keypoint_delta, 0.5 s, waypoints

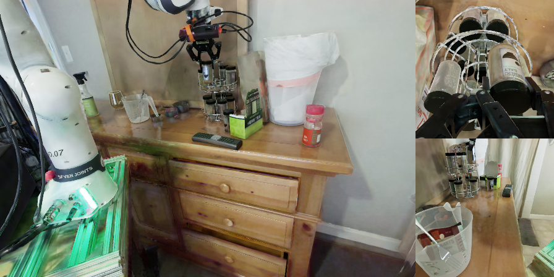R -13 109 885, 6 94 35, -99 0 17, 44. Camera 360, -4 45 89, 100 10 0

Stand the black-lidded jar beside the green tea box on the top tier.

R500519498460500507539500494
